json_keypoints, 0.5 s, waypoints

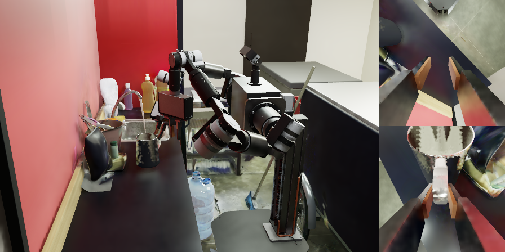R 500 166 140, 39 54 -74, 80 -59 -1, 19. L 430 445 251, -1 0 -100, -67 74 1, 28. Camera 512 1775 774, -9 -93 -34, -99 10 0
{"right": {"points": [452.8, 100.5, 229.1, 484.1, 177.2, 140.1, 515.4, 154.1, 139.7]}, "left": {"points": [431.4, 444.8, 371.0, 414.4, 462.8, 251.1, 446.5, 427.1, 250.8]}}

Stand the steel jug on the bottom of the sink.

{"right": {"points": [400.8, -30.9, 235.2, 471.8, 8.2, 146.1, 479.2, -10.4, 146.1]}, "left": {"points": [431.4, 444.5, 370.8, 414.3, 462.6, 251.0, 446.5, 426.9, 250.7]}}
